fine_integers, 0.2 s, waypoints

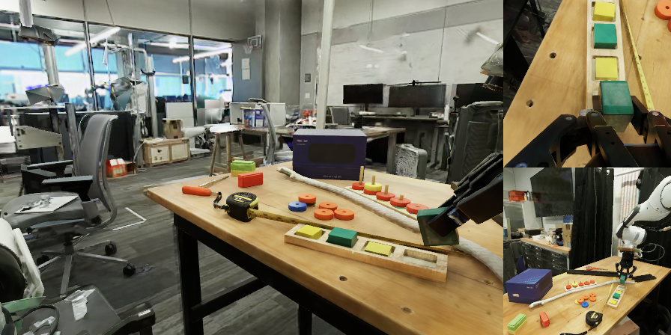R 474 -163 73, -18 62 -77, 96 29 2, 27. Camera 58 -288 220, 64 74 -21, 75 -66 -1
47438,-16274,7280,-14978,-20423,-5656,2740

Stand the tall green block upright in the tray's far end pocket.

47379,-15427,6480,-14603,-19621,-5965,1
